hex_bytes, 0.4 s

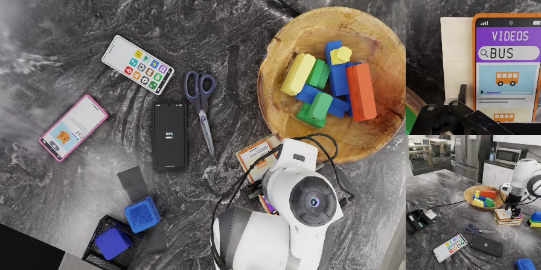R 156 903 -105, 0 100 -1, -89 -1 -46, 88. Camera 972, 0 100 -1, 100 0 0

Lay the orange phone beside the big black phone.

7FD8027FA800800800009
